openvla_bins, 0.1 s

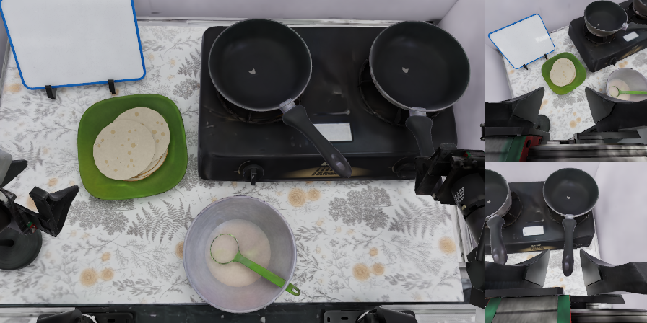R 336 -1 614, 5 -69 72, 100 6 -1, 61. L -305 24 559, 36 -68 64, 91 40 -8, 92. Camera 852, 3 -26 -96

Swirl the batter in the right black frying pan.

130 127 130 129 127 130 171 128 128 128 128 128 128 255
